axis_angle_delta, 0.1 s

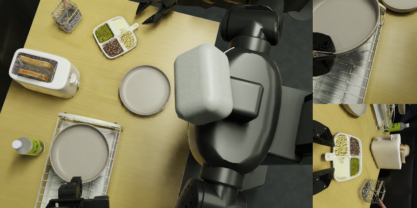R 375 -397 64, 66 65 -37, 70 -71 1, 47. L 402 301 177, 8 -30 -95, -26 91 -31, 6. Camera 157 181 1353, 5 -18 -98, -97 -25 0

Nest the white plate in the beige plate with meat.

right position: 0.0 0.0 0.0; gripper: 4.8
left position: -0.5 -1.1 0.6; rotation: 0.40 0.69 0.60 0.1; gripper: 0.0
